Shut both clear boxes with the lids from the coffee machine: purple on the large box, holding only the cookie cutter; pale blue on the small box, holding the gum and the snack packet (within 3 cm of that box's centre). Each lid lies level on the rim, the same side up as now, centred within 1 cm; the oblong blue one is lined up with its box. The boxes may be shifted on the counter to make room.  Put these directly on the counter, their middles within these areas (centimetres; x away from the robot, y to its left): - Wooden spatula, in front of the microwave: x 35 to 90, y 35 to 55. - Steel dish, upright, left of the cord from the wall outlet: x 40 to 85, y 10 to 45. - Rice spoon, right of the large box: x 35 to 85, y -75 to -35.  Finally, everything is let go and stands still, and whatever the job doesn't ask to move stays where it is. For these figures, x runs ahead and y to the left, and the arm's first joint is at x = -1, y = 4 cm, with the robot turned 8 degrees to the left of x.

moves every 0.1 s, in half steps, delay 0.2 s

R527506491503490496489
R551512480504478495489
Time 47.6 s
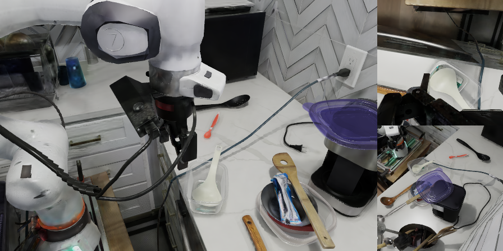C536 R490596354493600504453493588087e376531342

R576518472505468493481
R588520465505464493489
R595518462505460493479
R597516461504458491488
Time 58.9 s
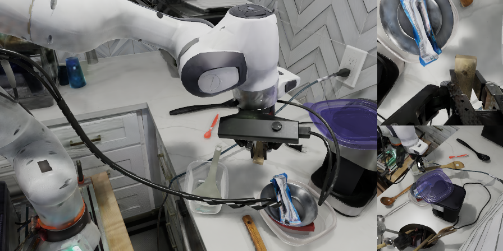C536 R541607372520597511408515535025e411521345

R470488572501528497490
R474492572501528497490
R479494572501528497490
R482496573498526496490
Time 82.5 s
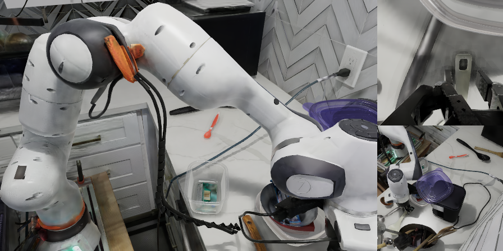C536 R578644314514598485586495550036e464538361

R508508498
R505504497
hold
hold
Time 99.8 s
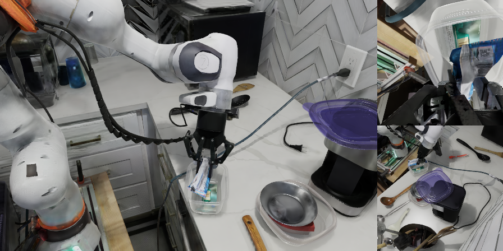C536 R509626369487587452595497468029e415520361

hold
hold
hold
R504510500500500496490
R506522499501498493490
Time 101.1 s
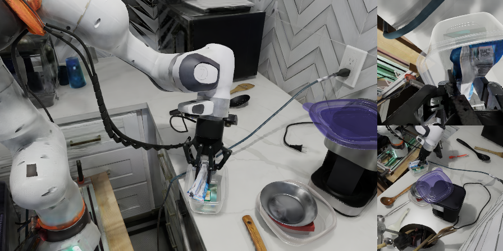C536 R508634370488587453594494466030e418520362

R509526491500496496490
R509526491500494496490
R509524491500496496490
R509522491499496494490
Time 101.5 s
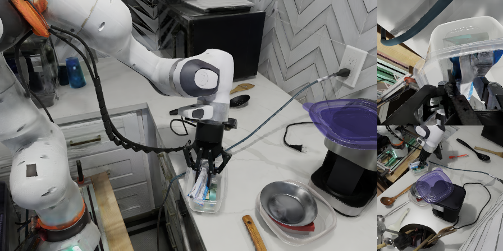C536 R508636370488587453594494467030e419520363

R509516491499496494490
R509514491499496494490
R509512491500494496490
R509510491500494496490
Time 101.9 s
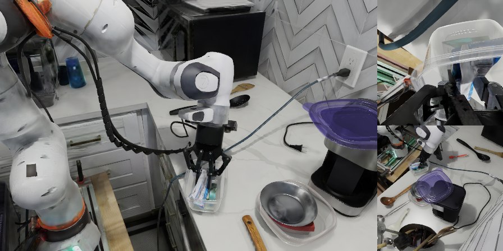C536 R508638370488587453594494466030e420520363

R509510491500494496514
R509510491500494496514
R504508491500496496514
R502506495499498498507
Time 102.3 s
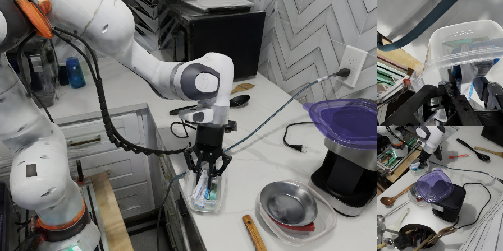C536 R509638370490587452594493468036e420520363

R498504496
R496504497
R495504498
R495502498
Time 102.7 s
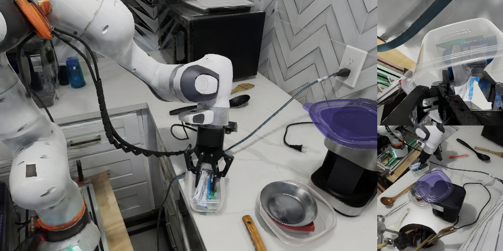C536 R510639369491587452595492469043e420520363

R495502498
R496502500
R496502500
R495502498
R495502498
R496502500
R496502500
R496502500
R495502498
R496502500
R495502498
R495480498
R496456500
R497434499
R497412499
R504400500501502493494
R512398501504502487494
R524408499507504474484
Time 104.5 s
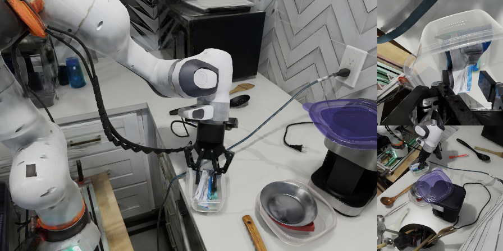C536 R511632369493587452594490468041e416520361

R532416497507506462488
R546426494507508453485
R554440495510510450494
R562460490509510452500
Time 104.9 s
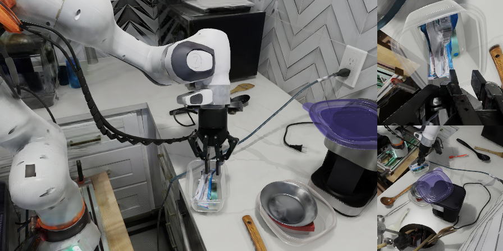C536 R518620369509589455590473465021e408520358

R567476485509508457500
R550486487507508469500e486502516
R546496489508508469500e486502521
R545500490509508466500
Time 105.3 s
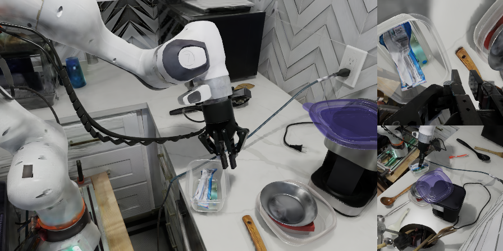C536 R527617367525587458582458461018e404520358

R537500492508508469500
R529502491508506473500
R526498493506506477500
R524496494507506478500e488504542
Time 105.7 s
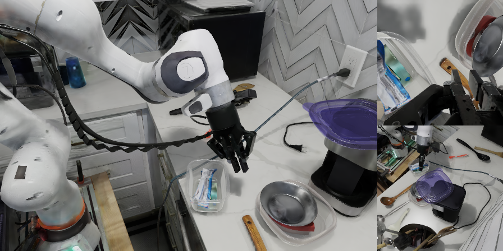C536 R534619365538584462573447457018e403521362

R522494495506506481500
R513492495502506487500
R512492496503506489500
R513492500505506488500e491506548
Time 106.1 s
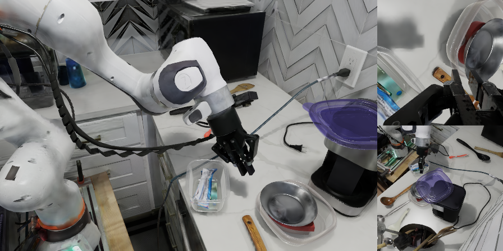C536 R537620364545581463569442456018e403521366

R513492500505506488500
R511492499506506490500
R508490498504506491500
R504486500505506493500e486506530
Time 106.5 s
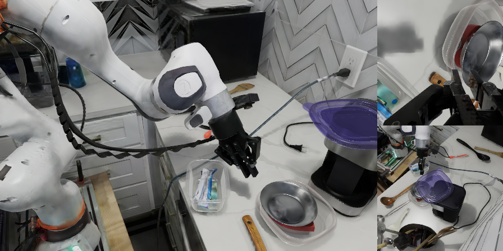C536 R539621364548580463566440455018e404521371

R501484502503506494500
R499482503503504496500
R498480501
R499480503
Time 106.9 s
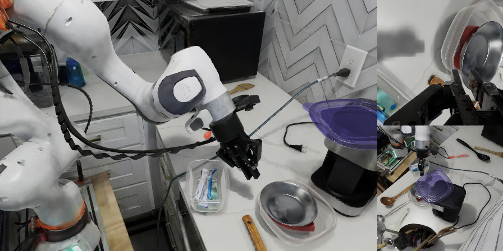C536 R540622364549579464564439454018e404522374

R500482500
R500488500
R499494498
hold
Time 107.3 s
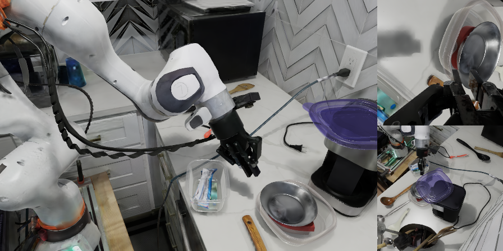C536 R540619364550579464563439452018e403522375

R497504499
R499504498
hold
hold
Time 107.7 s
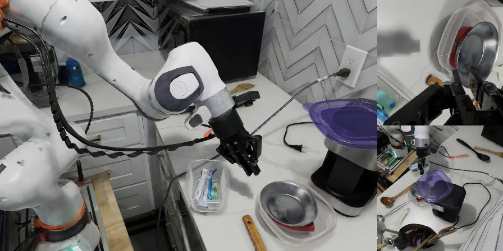C536 R540619364550579464563439452018e402522375

hold
hold
hold
hold
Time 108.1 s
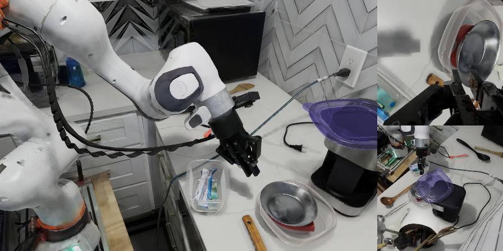C536 R540620364549579464563439452018e403522376

R514520493
R523534488499500498500
R530544484e553506545
R534546487e558506546
R532542492
R529532496503498496500
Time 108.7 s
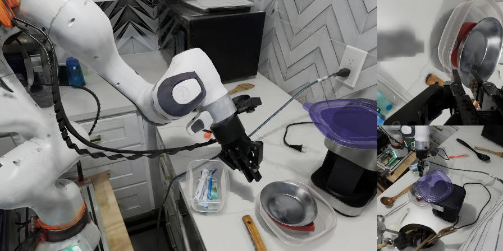C536 R541624361549578461563438453018e406523380

R529524499504498495500e540504520
R527514504504498495500
R525510505504498495500
R526508507504498495500
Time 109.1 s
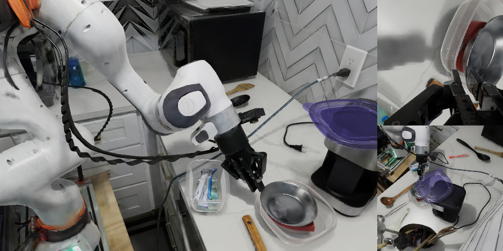C536 R543629359548578461563438453018e412524384

R526508507506498495500e525506518
R524506508506498495500e521508523
R522502507506498495500
R521498505502498495500
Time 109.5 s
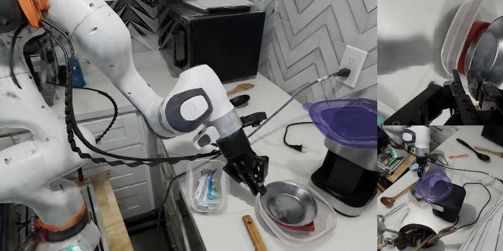C536 R545632358548579461563438453018e415525387

R516496505502498495500
R513496507502498495500e504506516
R513492507503498494500e500506513
R513490507502496495500
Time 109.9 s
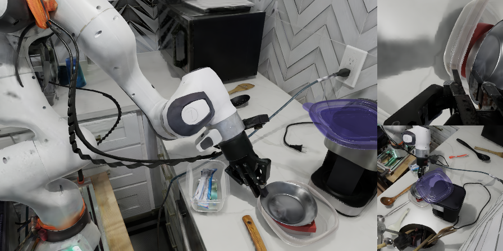C536 R546633358548579461563438452018e416525389

R512486505502496495500
R510486506501498493500
R509488504
R505490502
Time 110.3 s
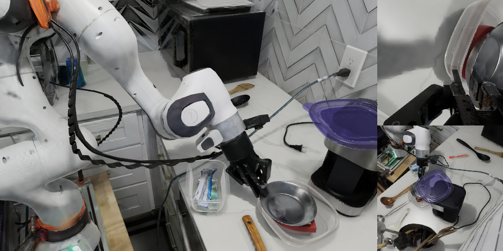C536 R547633359549579463563438452018e417525389

R502494499
hold
hold
R497504499
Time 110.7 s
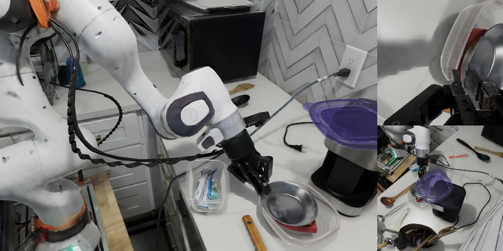C536 R548631359551578463562437453018e416526390

R497504499
R498504501
hold
hold
hold
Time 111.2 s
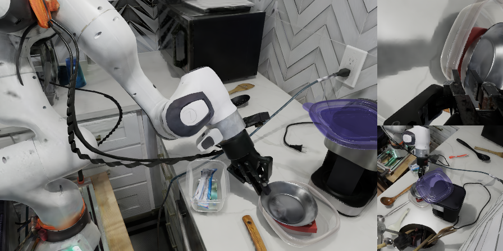C536 R547631359551578463562437453018e416526390

hold
R500500500500500500481
R500500500500500500481
R500500500500500500485
R500500500500500500495
hold
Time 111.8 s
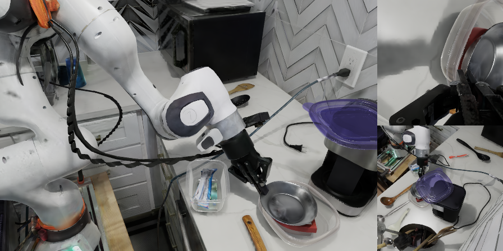C536 R547631359551578463562437453004e416526390

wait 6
R498476501
R498450501
R495428507501498502496
R492414515498494505496e434502499
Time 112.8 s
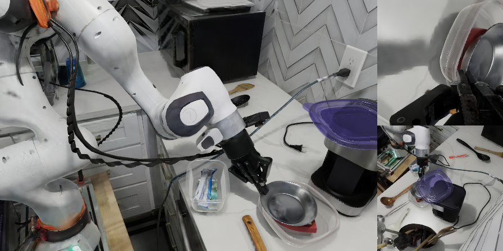C536 R547630359551578463561437452004e414526390

R485412535497484508496e423502495
R475416551498476510496
R465424563499470512496
R461430568499468512496
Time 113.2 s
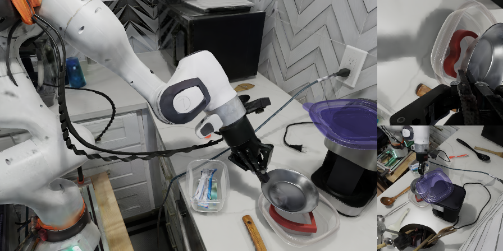C536 R546619363552579466564438454004e406525388

R459446573500468513496
R461458577498470514496
R463472580499468512496
R467480583499466512496
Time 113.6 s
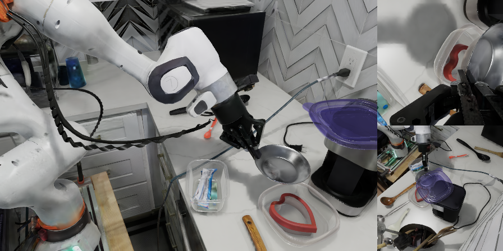C536 R542610374554580475572441464004e396526385

R471488583499458507496
R471496583498452505496
R472504585499446503496
R475510585500444500496
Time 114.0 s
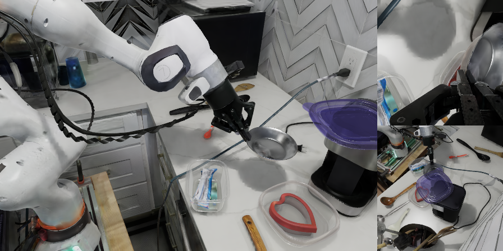C536 R538607388556581484578442477004e391526380

R476514587502446499496
R478520588502446499496
R482524591500448500496
R485528592500450500496
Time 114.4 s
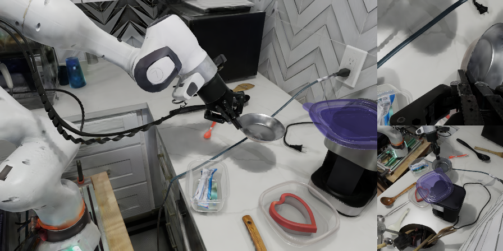C536 R534607402560580499580440497004e389525374

R487532592500450500496
R488534594500448500496
R493538594500444500496
R496540592500442500496
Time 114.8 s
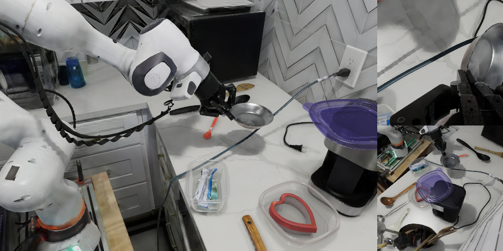C536 R531609416561578514577438516004e392523368

R502544585500442500496
R508548579500440500496
R519554576497450499496
R530558575497462499496
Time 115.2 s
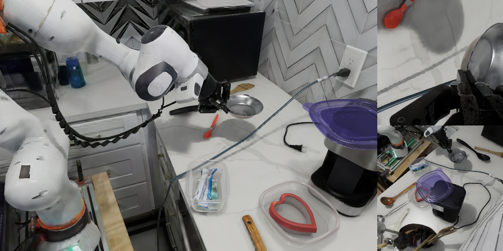C536 R530613429556576531568436535004e402521362

R549568563496474500496
R564576552496482500496
R580582528493488499496
R587580511493490499496
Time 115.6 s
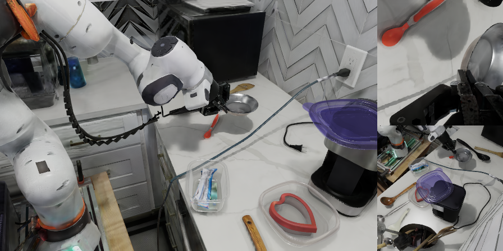C536 R532619437551575541562434542004e415520361

R573562505490492498496
R572556503491492496496
R565552504493492495496
R561550504493490495496
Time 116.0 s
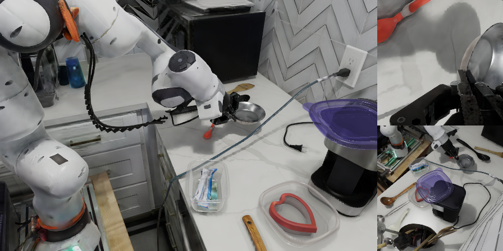C536 R541628437550576541563435543004e427522368

R552552509494490497496
R544548511494490497496
R535544511494490497496
R531538511495490498496
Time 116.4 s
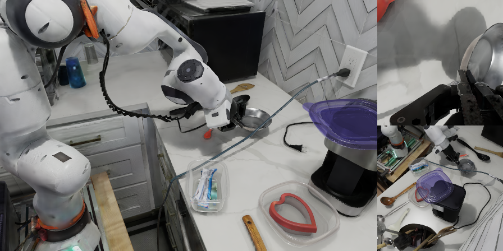C536 R546635436551576540562435544004e432524376

R525530509495490498496
R521526509496492497496
R518526509496492497496
R516528510496492497496
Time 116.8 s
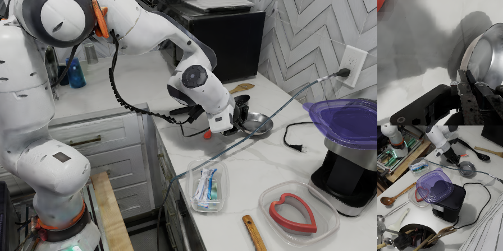C536 R548638436551576539562435545004e434525380

R516524510497492499496
R515522510497492499496
R514520509497492499496
R514516509496492497514
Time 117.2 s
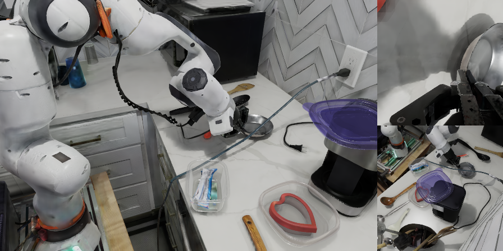C536 R548640436551577539562436545004e435526382

R514514509498490496509
R514512509498490496508
R514512509496492497500
R513512507497492499500
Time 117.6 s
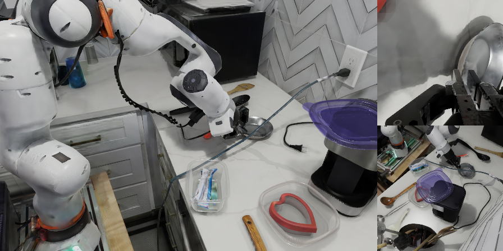C536 R548641436551576540562435545012e436526383

R511512508497492499500
R510512506497492499500
R508510503497496499500
R505506502
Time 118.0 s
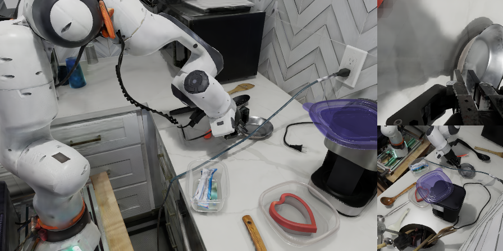C536 R549642437550576541560435547012e437527383

hold
hold
hold
R497496499
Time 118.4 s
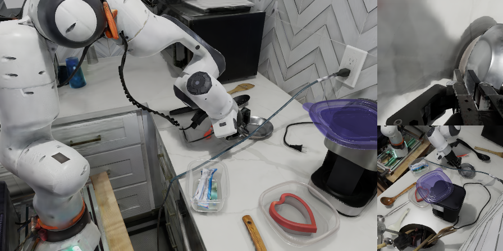C536 R550643437550576540560436548012e437528384

R497496499
R497496499
R497496499
R497496499
R497496499
R497496499
R497496499
R497496499
R497496499
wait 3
R496502497
R496502497
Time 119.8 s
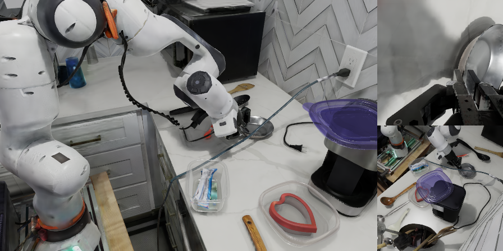C536 R550642437550576541560435547012e437527384

R496504497
R496504497
R496502497
R496502497
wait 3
